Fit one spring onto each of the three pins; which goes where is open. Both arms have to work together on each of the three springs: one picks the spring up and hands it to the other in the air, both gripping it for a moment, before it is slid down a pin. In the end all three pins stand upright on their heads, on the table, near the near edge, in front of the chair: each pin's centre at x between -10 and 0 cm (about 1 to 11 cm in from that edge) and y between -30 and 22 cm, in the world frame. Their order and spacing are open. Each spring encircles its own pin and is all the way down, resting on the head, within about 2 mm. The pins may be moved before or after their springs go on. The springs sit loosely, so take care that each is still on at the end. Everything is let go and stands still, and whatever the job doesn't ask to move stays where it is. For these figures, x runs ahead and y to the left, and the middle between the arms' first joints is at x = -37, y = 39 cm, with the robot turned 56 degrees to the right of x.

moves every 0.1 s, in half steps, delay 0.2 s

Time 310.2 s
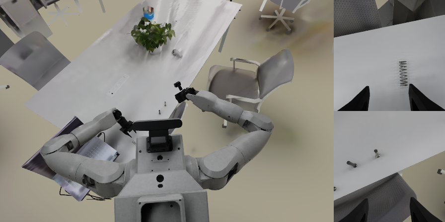C561 R517776435468583545582500558047e625728350 L431816374546578458432500427045e347734315

L484532469502506504500
L484526477502504504500e497510480
L491520485e499512486
L495522490
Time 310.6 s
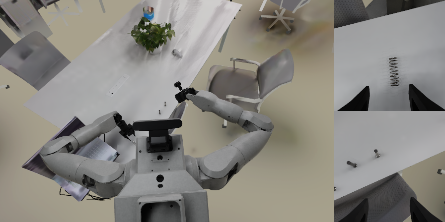C561 R517776435468583545582500558047e625728350 L429822370541581459429500430045e347734313

L499524490
L498520498
L500518498
L502518498
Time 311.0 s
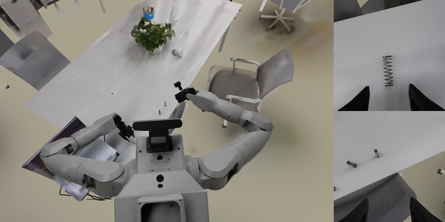C561 R517776435468583545582500558047e625728350 L427825368540582459429500430045e347736311

L502514496
L502508496
L502506498
L500506498
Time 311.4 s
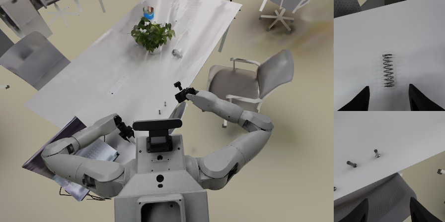C561 R517776435468583545582500558047e625728350 L427828368540582459429500430045e347737311

L500504498
hold
hold
hold
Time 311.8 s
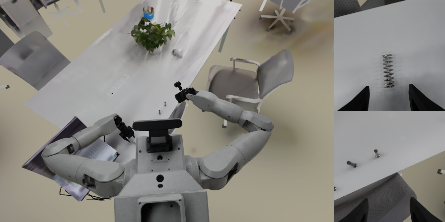C561 R517776435468583545582500558047e625728350 L427828368540582459429500430045e348737311

L507516492500494500500
L513526489500492500500
L511526485498492502500
L507524490
L502520498
L500516502
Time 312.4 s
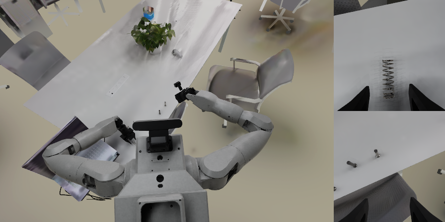C561 R517776435468583545582500558047e625729350 L429833366542582460432499427045e348739311

L500514502
L500514500
L500514500
L500512498
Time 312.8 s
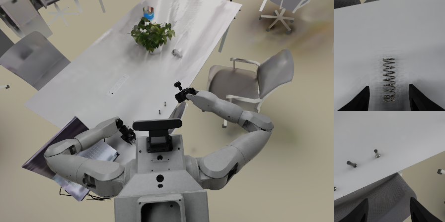C561 R517776435468583545582500558047e625729350 L429836367542582461432499426045e349740311

L502510500
L502506500
hold
hold
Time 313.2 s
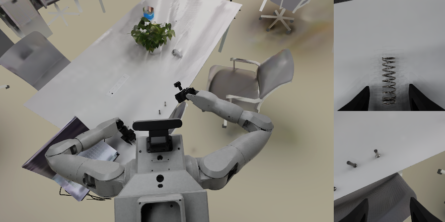C561 R517776435468583545582500558047e625729350 L429838366542582461432499426045e349741311

hold
L500500500500500500464
L500500500500500500464
L498500498500500500477
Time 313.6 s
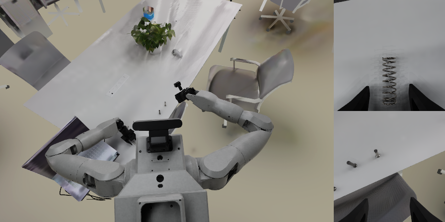C561 R517776435468583545582500558047e625729350 L429838367542582461432499426045e350741311

L498500498500500500495
L498500500500500500495
L498500500500500500495
R486500493505488508500 L498488500500500500504
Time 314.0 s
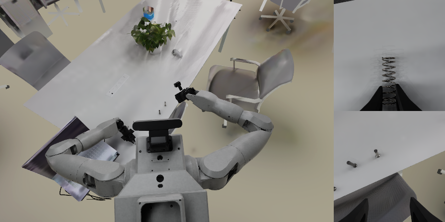C561 R517776435468583545582500558047e625729350 L430838367542582461432500426015e350741311

R473500486511474515500 L498474500
R474504478513470517500 L504460504498496496500
R476504476515472515500e521480482 L503452510497490492500
R472500476515472517500e517480487 L504452520499486490500
R471492480515470517500 L506454523499484490500
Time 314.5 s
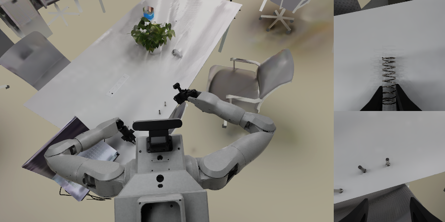C561 R512776433452575545571503571047e627728348 L431834366544580460433500426015e349740311

R471478490519470517500 L512458523497484488500
R473488486517470517500 L516460527497484488500
R471496480515470517500 L516462531497484488500
R473498482515472517500 L518462533497484488500
